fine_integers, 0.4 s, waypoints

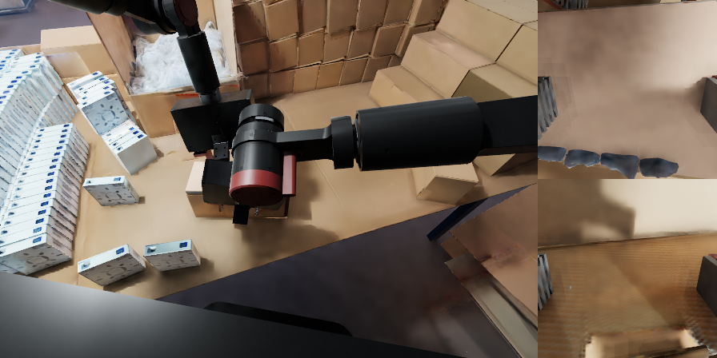R 380 113 67, 18 21 -96, -15 97 18, 70. L 436 133 121, -19 -21 -96, -16 97 -18, 69. Base. Head 10 52. Camera 105 9 539, 61 9 -79, 16 -99 1
37996,11339,6703,-1948,29238,2943,7000,43604,13291,12106,2048,-29175,2936,6941,0,0,0,1732,9078

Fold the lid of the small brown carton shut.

37999,11342,6724,-1954,29229,2932,6959,44676,13415,12776,2048,-29175,2936,7000,-4,0,-5,1732,9061
